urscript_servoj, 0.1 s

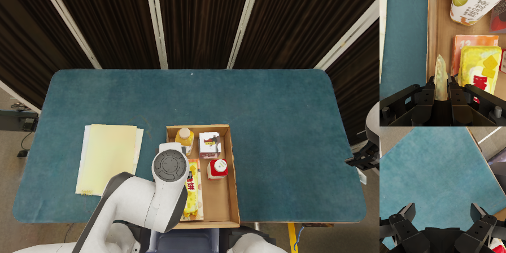R joints -28 -28 -3 -144 -2 116 46, 332 -458 321, 0 0 -100, -85 53 0, 85. L joints 8 -31 -62 -169 -43 144 -67, 239 54 117, 3 6 -100, 16 -99 -5, 12. Camera 154 -7 870, 36 2 -93, 7 -100 1
servoj([-0.4957, -0.4944, -0.0601, -2.5175, -0.0327, 2.0211, 0.8109]) # right
rq_move(0) # right
servoj([0.1360, -0.5496, -1.0883, -2.9551, -0.7554, 2.5108, -1.1681]) # left
rq_move(220) # left

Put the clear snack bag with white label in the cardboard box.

servoj([0.1686, -0.4899, -1.1178, -2.9336, -0.7707, 2.5200, -1.1575]) # left
rq_move(247) # left
